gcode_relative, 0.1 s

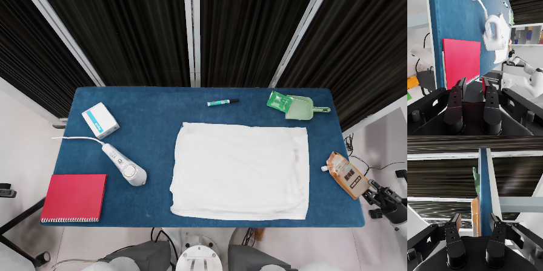R 360 -639 10, 74 68 6, 4 3 -100, 51. L 248 627 130, 5 -87 -50, 3 -50 87, 30. Camera 189 -5 858, 38 1 -93, 5 -100 1

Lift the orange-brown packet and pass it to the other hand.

T1 G91 G1 X-0.1 Y-0.8 Z0.0 A-0.1 B-0.2 C0.1 S10.9
T2 G91 G1 X0.0 Y0.0 Z0.0 A0.0 B0.0 C0.0 S30.2
